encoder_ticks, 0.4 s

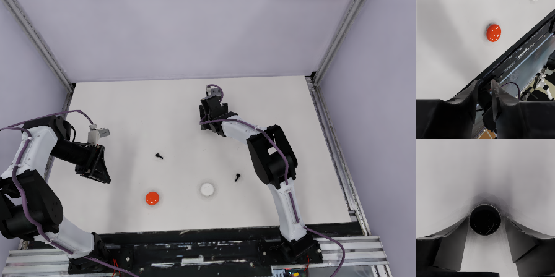R joints 27 132 95 -10 18 17, 521 -79 19, 70 4 -71, 5 -100 0, 61. L joints 16 98 76 -84 35 38, 234 290 141, -6 -61 -79, -29 -75 60, 21. Camera -83 -31 918, 50 -2 -86, -4 -100 0
2356,3553,3127,1931,2249,2246,61,2228,3162,2915,1096,2442,2484,21

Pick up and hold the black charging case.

2356,3548,3122,1936,2247,2249,20,2228,3162,2915,1096,2442,2484,21
